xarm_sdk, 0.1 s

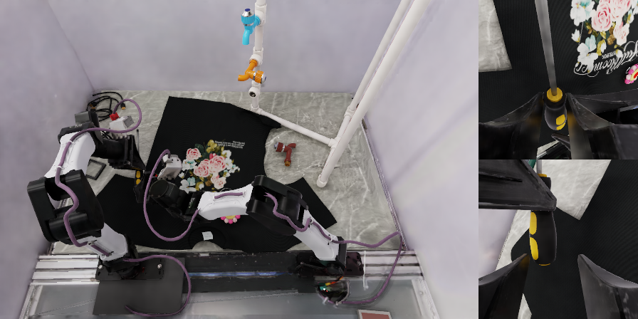R 233 276 97, 70 63 -32, 36 -71 -60, 59. L 296 301 128, 35 -50 -79, -19 -87 46, 27. Camera -190 9 945, 53 -4 -85, -2 -100 3
right.set_servo_cartesian([232.9, 275.9, 97.3, -118.2, -47.0, -26.7])
right.set_gripper_position(572)
left.set_servo_cartesian([296.1, 300.7, 127.6, 149.8, -23.3, 0.8])
left.set_gripper_position(266)

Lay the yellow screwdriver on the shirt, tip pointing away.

right.set_servo_cartesian([251.4, 296.1, 94.9, -118.8, -48.0, -25.3])
right.set_gripper_position(568)
left.set_servo_cartesian([296.0, 300.6, 127.6, 149.8, -23.3, 0.8])
left.set_gripper_position(0)
